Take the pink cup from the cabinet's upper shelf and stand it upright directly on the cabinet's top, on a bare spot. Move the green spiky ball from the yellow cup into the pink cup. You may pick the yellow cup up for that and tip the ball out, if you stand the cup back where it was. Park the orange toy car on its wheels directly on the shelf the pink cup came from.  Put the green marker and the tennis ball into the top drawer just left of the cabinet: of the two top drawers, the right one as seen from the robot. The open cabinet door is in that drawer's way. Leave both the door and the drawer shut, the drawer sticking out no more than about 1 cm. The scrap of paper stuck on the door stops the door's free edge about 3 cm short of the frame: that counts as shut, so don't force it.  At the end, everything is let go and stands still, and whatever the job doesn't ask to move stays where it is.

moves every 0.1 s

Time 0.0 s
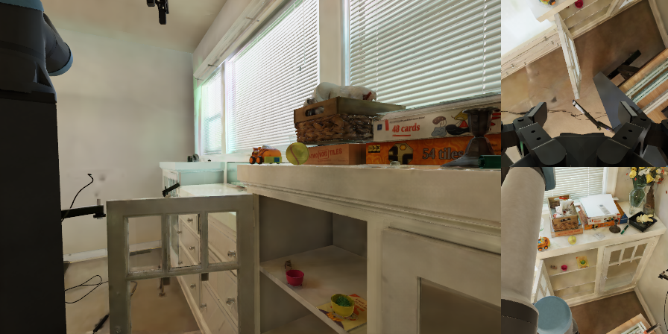C501 R430390436501600499498499400085

R506512500500500498500
R512525499500499496500
R521547498500498493500
R526560497501497492500
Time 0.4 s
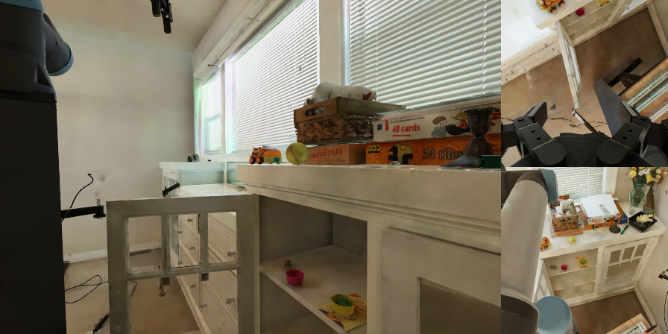C501 R435401436507600500500500400085

R530571497501497490500
R531572497501497490500
R531574497500498490500
R531574497500498490500
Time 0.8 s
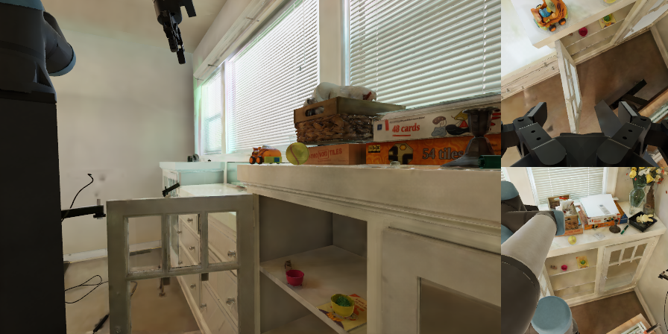C501 R447426436521598502503501400085

R531574496500497490500
R531574496501497490500
R530574496501497490500
R529574497501497490500
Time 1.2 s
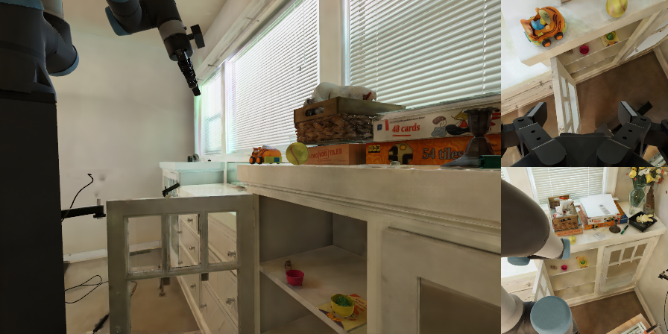C501 R460452435535594504507502400085

R529574497500497490500
R529574496500497490500
R529574496501497490500
R529573496501497490500
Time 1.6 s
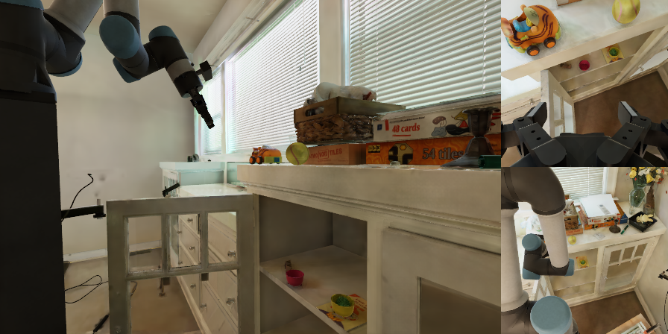C501 R471478434547588506511501401085

R528573496501497490500
R527574496501497490500
R526575496501497490500
R526575496501497490500
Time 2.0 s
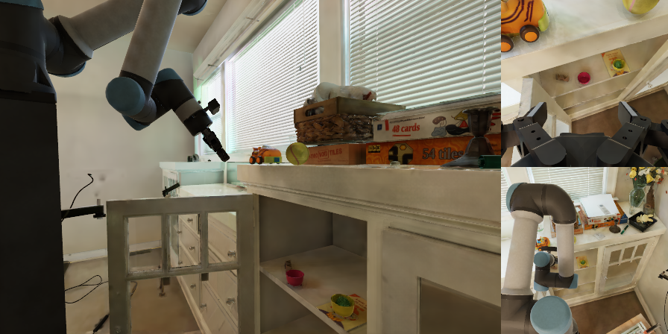C501 R482504433559580510515501401085

R524575495501496490500
R523575494502496490500
R521575493502495490495
R519576493502495490495
